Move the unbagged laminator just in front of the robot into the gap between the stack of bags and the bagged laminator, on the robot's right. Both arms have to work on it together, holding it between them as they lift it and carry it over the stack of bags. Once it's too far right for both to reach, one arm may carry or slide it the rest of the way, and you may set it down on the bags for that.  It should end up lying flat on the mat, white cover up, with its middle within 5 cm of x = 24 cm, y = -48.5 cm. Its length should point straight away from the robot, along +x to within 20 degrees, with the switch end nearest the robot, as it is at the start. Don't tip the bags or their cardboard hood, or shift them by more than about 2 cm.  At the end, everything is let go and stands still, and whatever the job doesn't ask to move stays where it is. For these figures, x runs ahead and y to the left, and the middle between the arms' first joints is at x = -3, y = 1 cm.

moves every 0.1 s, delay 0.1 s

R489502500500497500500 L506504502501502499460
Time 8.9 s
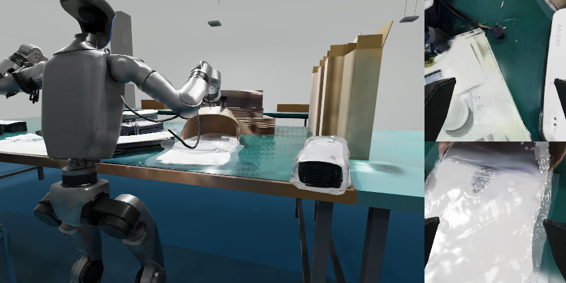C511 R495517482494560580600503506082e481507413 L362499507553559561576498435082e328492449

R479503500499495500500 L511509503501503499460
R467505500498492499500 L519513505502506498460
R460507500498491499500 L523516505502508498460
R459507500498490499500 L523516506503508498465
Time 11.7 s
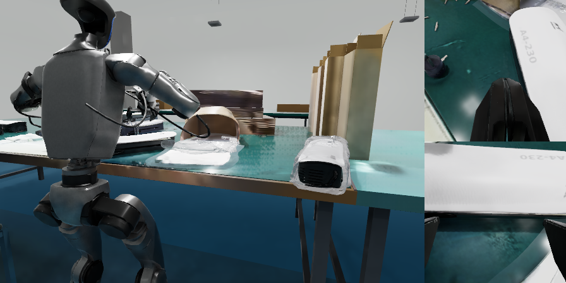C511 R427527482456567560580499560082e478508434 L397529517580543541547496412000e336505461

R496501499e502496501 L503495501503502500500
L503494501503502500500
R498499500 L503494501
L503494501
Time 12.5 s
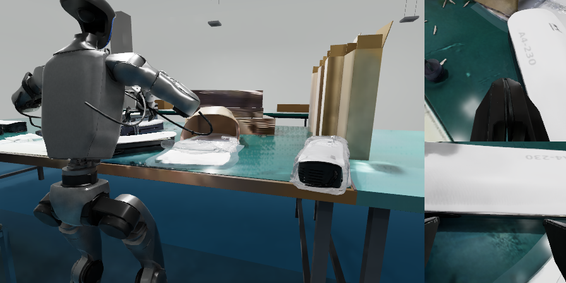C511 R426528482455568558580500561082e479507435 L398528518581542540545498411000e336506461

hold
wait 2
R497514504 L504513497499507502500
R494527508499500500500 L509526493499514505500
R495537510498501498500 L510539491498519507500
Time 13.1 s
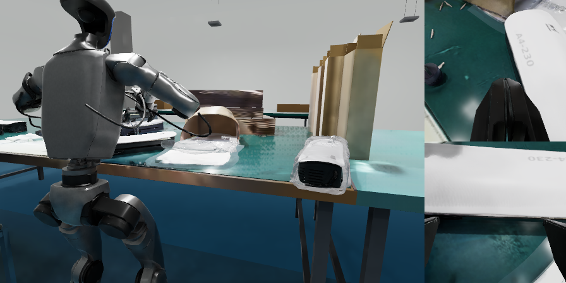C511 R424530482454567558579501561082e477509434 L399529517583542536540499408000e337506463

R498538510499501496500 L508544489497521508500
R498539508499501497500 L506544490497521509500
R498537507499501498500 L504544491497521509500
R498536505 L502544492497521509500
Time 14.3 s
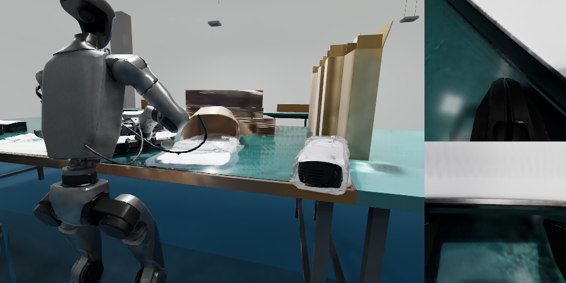C511 R422557487458571556580500560082e470519431 L403556512581558490488499401000e355515474

R495498503 L504502493
R495498503 L504502493
R495497502 L505501493
R494496502 L505501493
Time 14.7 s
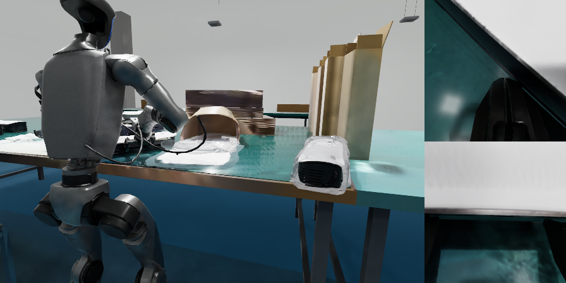C511 R421557488458572556580500560082e470519432 L404556511581558490488500401000e353515473

R494495503 L505501492
R493493504 L505501492
R492491505 L507498494
R492489506 L508496495497502499500
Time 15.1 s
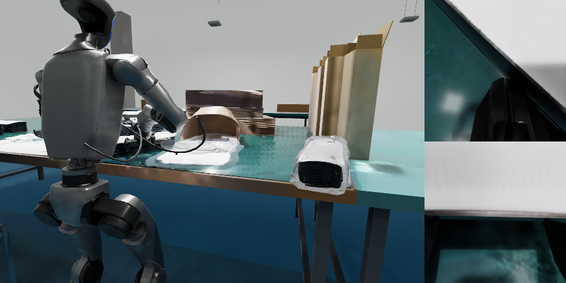C511 R421557488460574555580499560082e469519433 L405556510580559492490500401000e352515473

R493487506502500503500 L508494495498502498500
R493485506502500503500 L508492495498502498500
R492486506503499504500 L508492495499503497500
R492488506503499504500 L508494495498503497500
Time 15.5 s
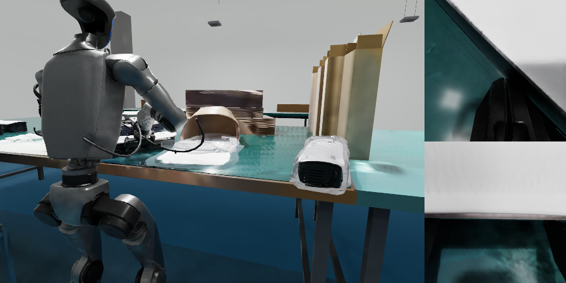C511 R421557488461575553580499560082e468519434 L405556510579561492491499400000e352515473

R492488506504500504500 L508495495499503496500
R493488506504500504500 L508495495499503496500
R492488506504500504500 L508495495499503496500
R492489506504499504500 L508495495499503496500
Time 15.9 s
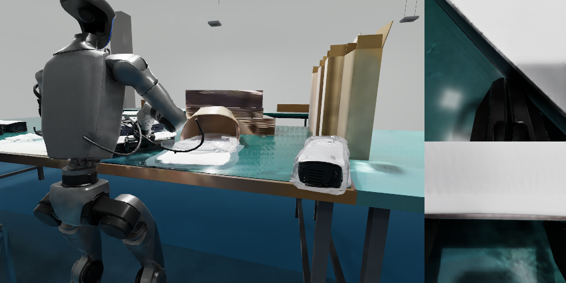C511 R421556488461575553580499560082e468519435 L404556510579561492491499400000e352515473

R493490506504499504500 L508496495499503497500
R493490506504500503500 L507496495499503497500
R493490505504500503500 L506497495499502498500
R493491505504500503500 L506497495500502498500
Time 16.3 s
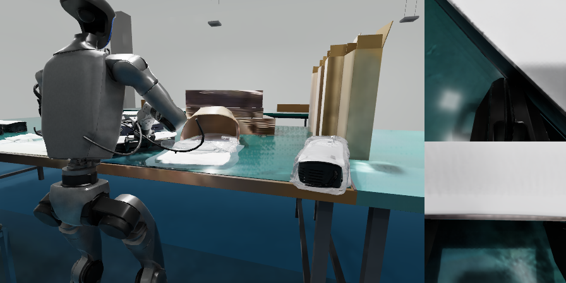C511 R421556488462576553580499560082e468519435 L405555510580560492491498400000e352515473

R493491505503499504500 L506497495500503498500
R493492505503499504500 L506498495499503498500
R493492505503499504500 L506499495499503498500
R493492505503500503500 L506499495499503498500
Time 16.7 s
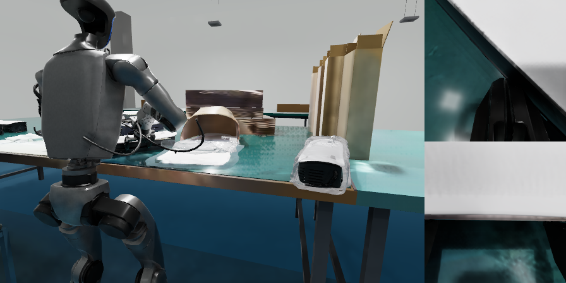C511 R421556488462575553580499560082e468519435 L405555510580560492491499400000e351514473

R493492505503500503500 L506498495500502498500
R494492505503500503500 L506498495500502498500
R494492505503499503500 L506498495499503498500
R493492505503499504500 L505499494499503498500
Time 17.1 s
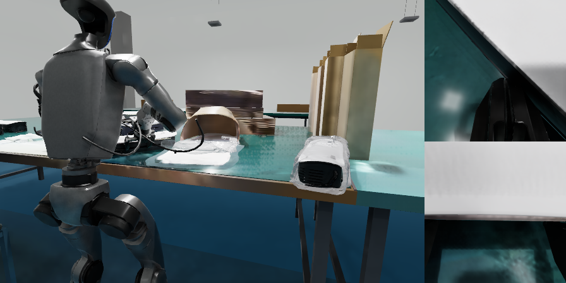C511 R421556488462575554580498559082e468519435 L405555510580560492491499400000e351514473

R493492505503499504500 L505499494499503498500
R493492505503500503500 L506498495499503498500
R493492505503500503500 L506498495499503498500
R493489505503500503500 L506496495499502498500
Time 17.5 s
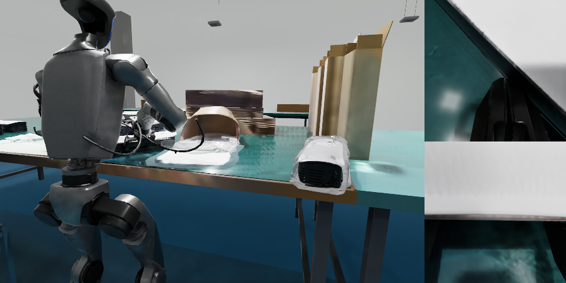C511 R421556488462575553580499560082e468519435 L405555510580560492491499400000e351514473

R494487505503499503500 L506494494499503498500
R494482505503499503500 L506489494499503498500
R493479505504499504500 L505486494499502498500
R493475506504500504500 L505482493499502498500
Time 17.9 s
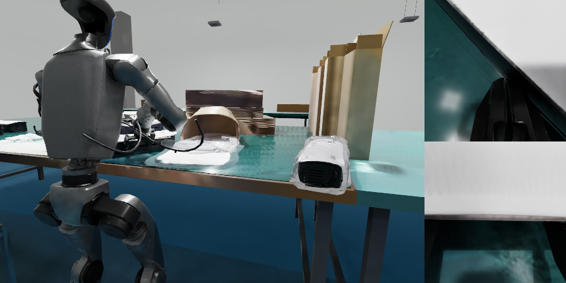C511 R421554488462576553580499560082e468519436 L405553510580560492491499400000e351514473

R493472506504500503500 L506479493499502498500
R494470506503500503500 L506478493499503498500
R494470505503500503500 L506478492498503497500
R494469505503500504500 L506477493498503497500
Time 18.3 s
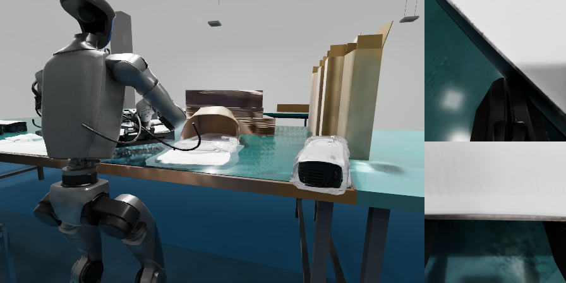C511 R421548488462576553580499560082e468518438 L404547510579561493492499400000e348511473

R494470505503500504500 L507476493499503497500
R494474505503500504500 L507479493499504497500
R493478505503500504500 L507483492498504498500
R493484505503500504500e505491507 L507489492498504498500
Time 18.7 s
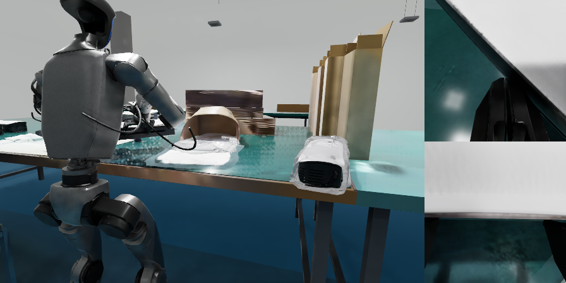C511 R421541489462575553580498560082e467517441 L404541511579560493492500400000e346508473

R493488504502500504500e505492505 L506493492498503498500
R493492504502501504500 L507496492498504497500
R493492505502501505500 L506496493499504497500
R494492505502501504500 L506496493499504497500
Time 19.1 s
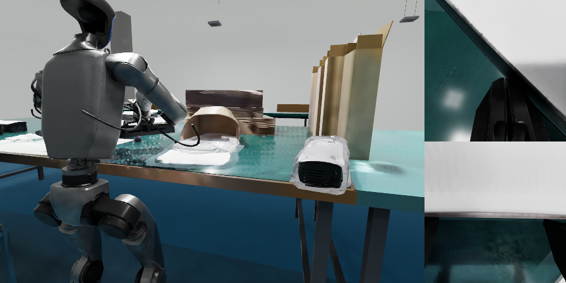C511 R421539489462575554580497561082e468515442 L404539511579561493492499400000e346507474

R494492505502501504500 L506496493499504497500
R494492505502501504500 L507497493499504497500
R494492505502501504500 L507496493499504497500
R494492505503500504500 L506496493499503497500
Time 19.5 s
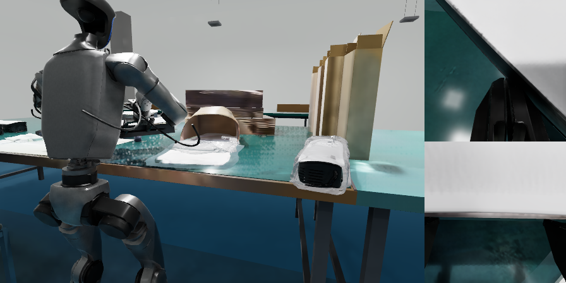C511 R421539489462575554580498560082e468515442 L404539511579561493492499400000e346507474

R494493506503501504500 L506497493499503497500
R493492505502500504500 L507496493499503497500
R493493505502501504500 L507496493499504497500
R493493505502501504500 L507497493498504497500
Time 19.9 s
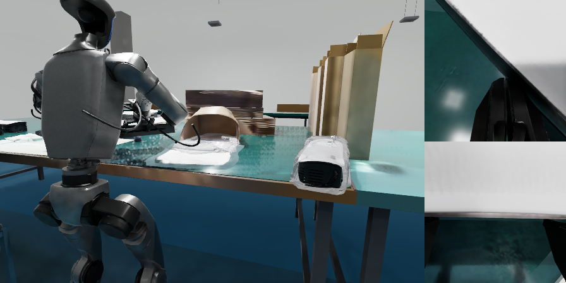C511 R421539489461575554580498561082e469515442 L404539511579561493492499400000e346507473

R499493501502500504500 L512497488498504497500
R505493497502500504500 L517497484499503497500
R516493489501499503500 L527496476499502496500
R523494486500498502500e526485476 L533496472499502496500
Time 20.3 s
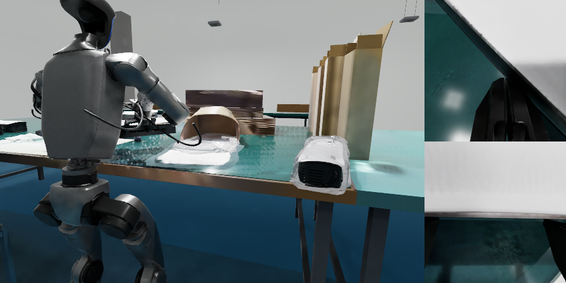C511 R424539487461575553579499561082e471514439 L407539509579561493492499400000e346507473

R529494485500497501500e528480471 L538494471499502496500
R530494486500497502500 L539494472499502496500
R528494489501497502500 L536496474499501497500
R528493491502497502500 L538494476500501497500
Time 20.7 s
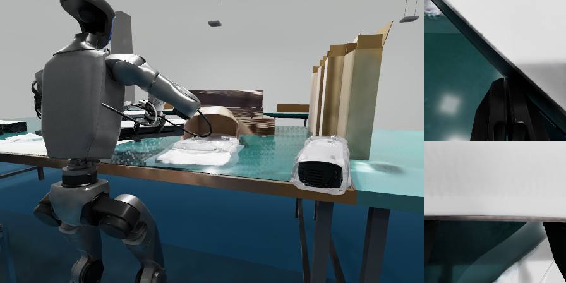C511 R435540479460578548578501563082e480507429 L418539501580559494493498400000e348510473

R530493492502496501500 L540493477500502496500
R529493493502496501500 L538493478500502496500
R530491495503496501500 L538494479500502497500
R532491496503496502500 L539495479500501497500
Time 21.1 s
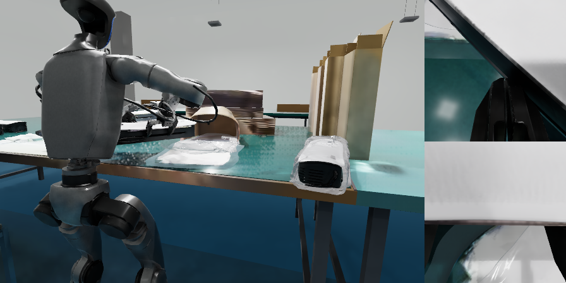C511 R448540473461580544576502565082e485498417 L430539494581558495495498400000e355515475

R531491497503496501500 L538494479500501497500
R532491498503495500500 L538494479500501496500
R535491498503495499500 L540494479501502496500
R534492498503496499500 L540494479500503496500
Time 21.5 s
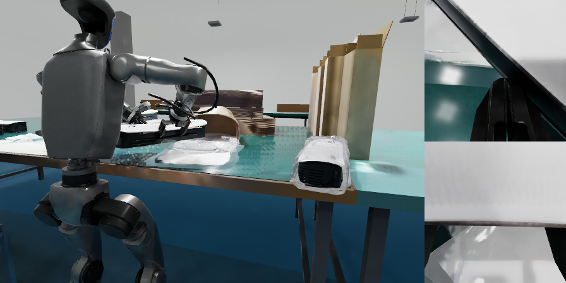C511 R460541469460582541574504567082e485490409 L442539490581558497497498400000e365518477

R535491499504496499500 L540494479500502496500
R537491499504495499500 L542493479500502496500
R536491498503495498500 L541493479500502496500
R537491497503495498500 L541493478501503496500
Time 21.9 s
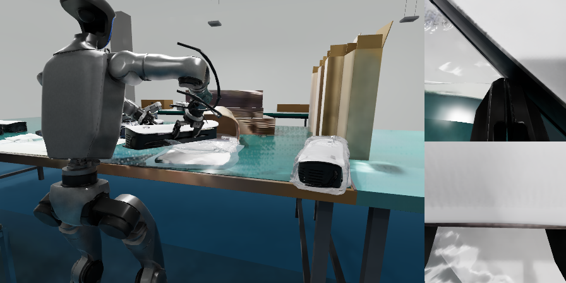C511 R473541465459583538572504569082e485487406 L454539486582557499500499400000e377520476

R538492495502495498500 L542492476500503495500
R537493495502496498500 L541491476500503495500
R538496495501496498500 L542492476500503495500
R539498494500497497500 L544492475501504494500
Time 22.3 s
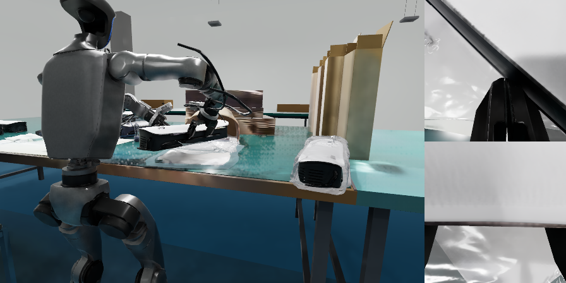C511 R485540462459584536569503573082e485487406 L465540482582557501502499400000e387520474

R528499495 L534491477501504494500
R525502494500499499500 L531492477500505494500
R525504494500499499500 L532493476501505493500
R525508495 L532496478501504493500
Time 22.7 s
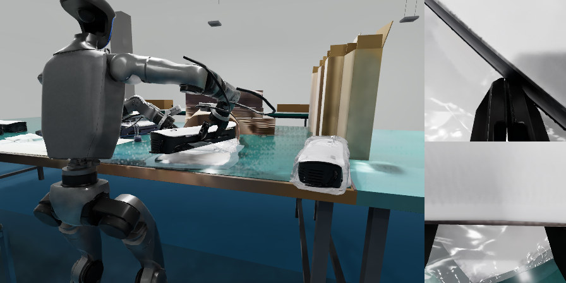C511 R495541460459585533566502576082e485491410 L474542479582558502504499400000e395519471

R521512494 L529499478501505493500
R513515496 L522502481501505493500
R508516497 L517503482501506493500
R505514498 L514500482501506493500
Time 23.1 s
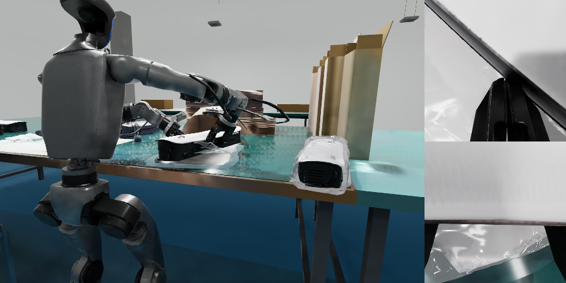C511 R500547459459585533564502577082e485496414 L479548477582558503505499400000e399519468

R504512499 L513498483501506493500
R503509499 L512498484501506494500
R502508498 L511502485501505495500
R501507496e501498503 L507504489501505496500
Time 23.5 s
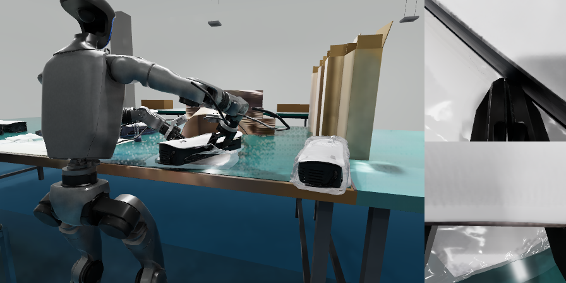C511 R501550459460585533565501576082e485499416 L480551477583555502503499400000e398520467

R501505494e501496501 L502505493501504497500
R501502491498501502500 L494504499501504498500
R502500490498502502500 L487505506501504499500
R502492490498502502500 L480503506502501500500
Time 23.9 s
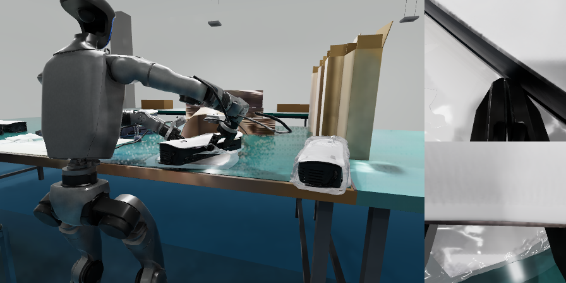C511 R501551459460585534563499577082e485498416 L479551477586551498499498400000e397521468

R502485491497502502500 L475501504502497500500
R503479492497503501500 L475498492501497500500
R505477495498504500500 L476496486502496499500
R505476497499504500500 L477497479502496499500e478519482
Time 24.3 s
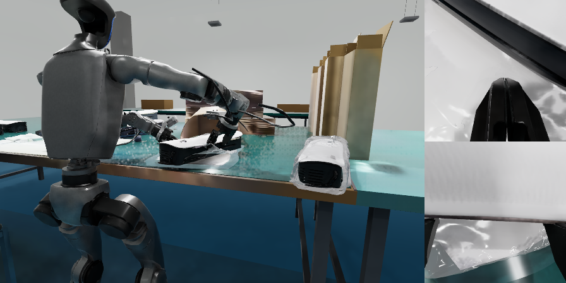C511 R500547457458585532562501579082e485495414 L471551478587549499501497400000e388525468

R506478498499504500500 L479499475502497500500e480517479
R506482497499505500500 L484499483504497501500
R506486497499505500500e501484498 L488500488505497501500
R508490495498505500500e501485499 L490503486504497502500
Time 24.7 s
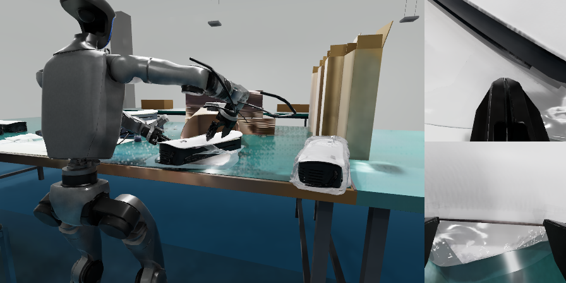C511 R499540458457584533561500579082e486491413 L465549470589546501503496400000e381530462

R509494492496506500500 L490505486503498502500
R509497490496507500500 L491505488503498502500
R510497490495507499500 L493506490503498502500
R509498491496507499500 L494506492503498502500
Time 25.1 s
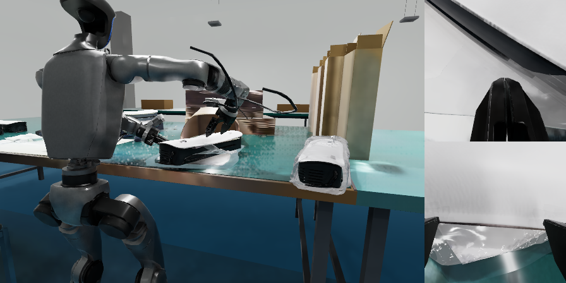C511 R499537459456583534560499580082e486488413 L463549465589545502504497400000e379532459

R510497491496507499500 L493506493502498503500
R510496491496506499500 L493506492502498503500
R511496492496506499500 L493506492502498503500
R511497493496506498500 L495506494503499503500
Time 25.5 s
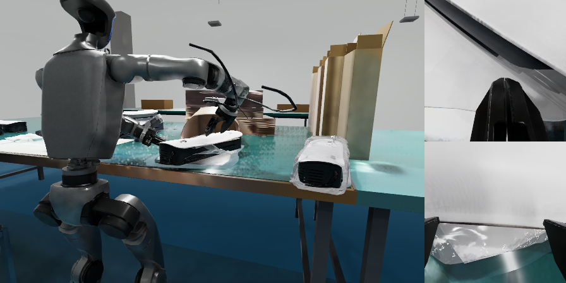C511 R499536459456583534560500580082e486487412 L461548462589545503505497400000e378533458

R511498493496507498500 L496506497503499503500
R511499492496507498500 L496507499502499503500
R510499492496507499500 L496506500502499502500
R510499492496507499500 L496506500502499502500
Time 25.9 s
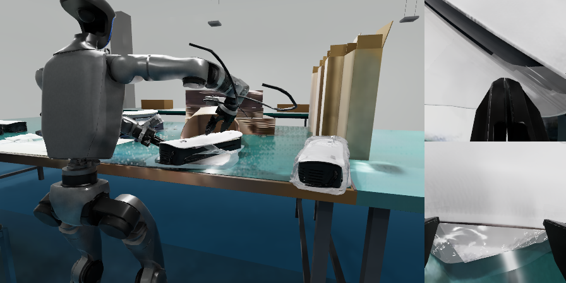C511 R499536458456584533560500580082e486486413 L461548461589546503505497400000e378533457

R508500494497505499500 L497506499502499502500
R505500496499503499500 L498504499
R503500498 L499503500
hold
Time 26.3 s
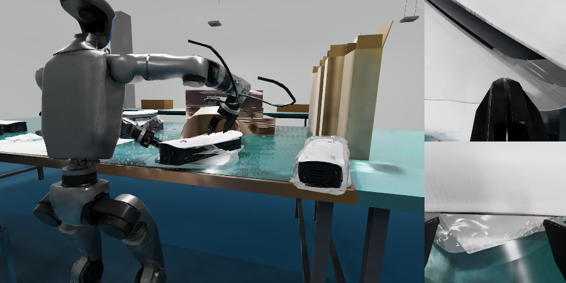C511 R501536457458585533564502577082e486485412 L460550461588547505506499400000e377533457

hold
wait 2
R493492505495500493500 L501500499
R486484511491500486500 L502501499
R473488517488500484500 L503502499
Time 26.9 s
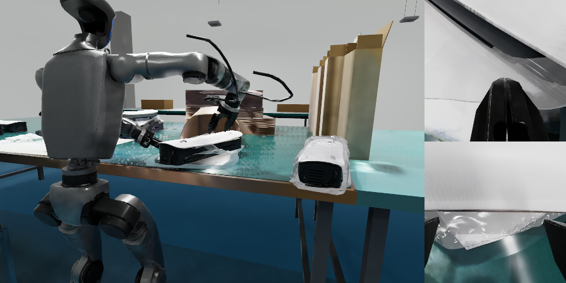C511 R501533458465588531565499576082e486483412 L460550461588547505506499400000e377533456

R466497522489501486500 L503503499
R474502517490501488500 L503501500
R477506515490501487500 L503500500
R476510515489502486500 L503500500
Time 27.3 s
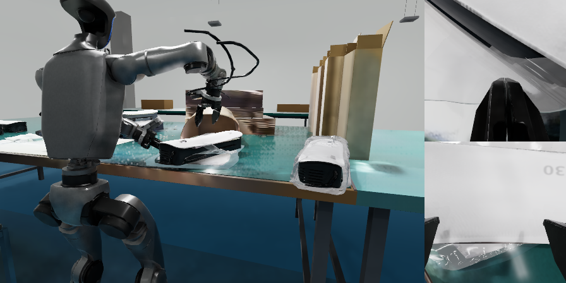C511 R491529467479595522564497577082e485477415 L461551460588548505506499400000e378533456

R474510517489502485500 L503500500
R476513515489503483500 L502500500
R476516514488503483500 L502499500
R478516512489502484500 L502499500
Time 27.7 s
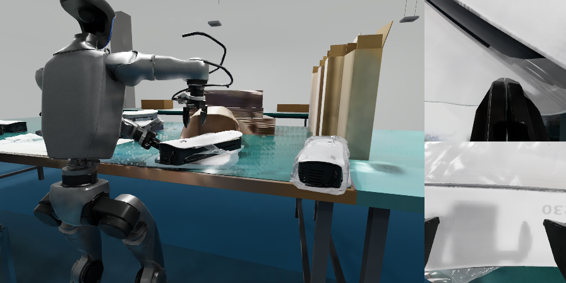C511 R480532475494599512563495577082e486484427 L461551460588548505506499400000e378533456

R484514508491502485500 L502503500
R488514504492502487500 L502507501
R494519502496501491500 L501509501
R500526501499500495500 L500510500
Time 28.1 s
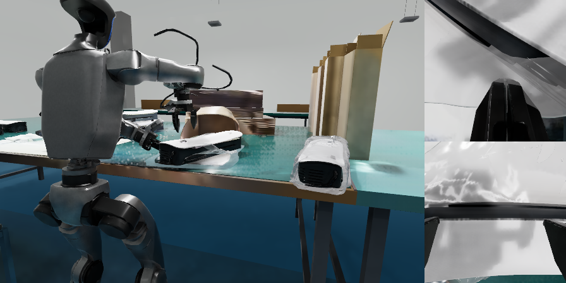C511 R473537477508600500563495578082e482487441 L462552460588547505506499400000e378533456

R503529501501500497500e498516500 L499510500
R502528504502499498500e497516500 L499510500
R499523503 L497510500
R499520502 L495511500
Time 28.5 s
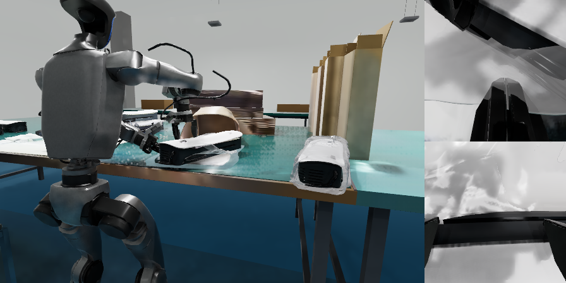C511 R474547476512599498565494576082e481492442 L462555460589546505506499400000e378534455

R501509503503498500500 L493512500
R503503501502498500500 L492513500500500503500
R505499500502498499500 L492513500500500504500
R507499498 L493513500499500505500
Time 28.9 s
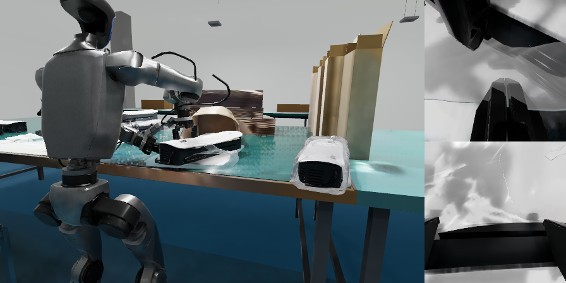C511 R474551475510599498563495577082e481495440 L462555460590543505506500400000e377534455

R509499498 L492513500499500505500
R511499498501499498500 L491513501499499505500
R514499497501498497500 L491512501499499505500
R518499497501497497500 L492512501499500505500
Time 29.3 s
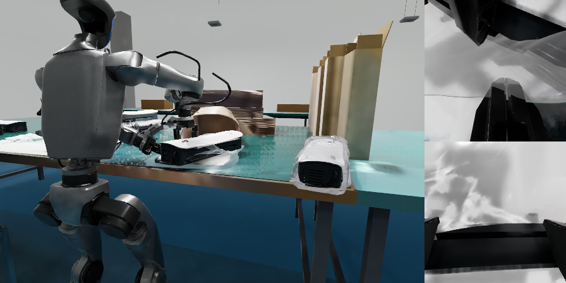C511 R475551474508600499562496579082e482495438 L462555460590542505506500400000e376534455

R523499496501497496500 L493512501499500505500
R527498495502497495500 L493511501499500505500
R533497494502497495500 L493512501499500505500
R535497493502496495500 L493511501499499505500
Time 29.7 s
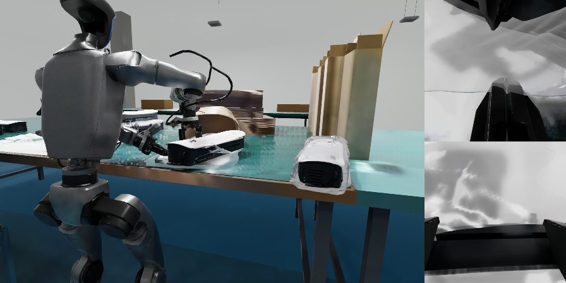C511 R480551472508600499557496582082e484493434 L462555460590542505506499400000e376534455

R537497493502496494500 L494510500499499504500
R537497493502495494500 L495509500500499504500
R538498493503495494500 L496508500500500503500
R540498492503495493500 L496508500500500503500
